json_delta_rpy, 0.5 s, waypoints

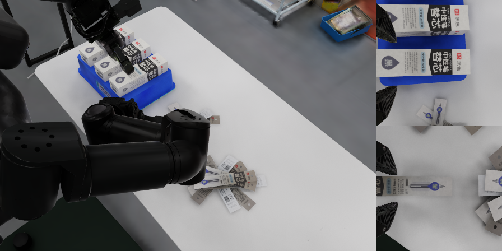R 306 -65 21, 10 -16 -98, -83 -55 1, 45. L 439 170 159, 25 -3 -97, -10 -100 0, 70. Camera -43 -610 1064, 42 43 -80, 72 -69 1

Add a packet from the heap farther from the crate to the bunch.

{"right": {"position": {"x": 47.5, "y": -83.6, "z": 56.1}, "rotation": {"roll": -0.3, "pitch": -0.5, "yaw": 11.4}, "grip": 0.49}, "left": {"position": {"x": 0.0, "y": -0.1, "z": 0.0}, "rotation": {"roll": 0.1, "pitch": -0.1, "yaw": 0.0}}}
